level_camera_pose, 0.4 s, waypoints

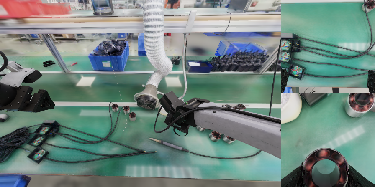R 182 476 284, 23 88 41, 86 2 -50, 44. L -352 262 227, 1 90 44, 100 1 -4, 94. Camera 561, 0 68 73, 100 1 0
R546619321523588541586502450044 L412566307501590544600501496094

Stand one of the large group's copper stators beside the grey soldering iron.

R522622320524587543587500451000
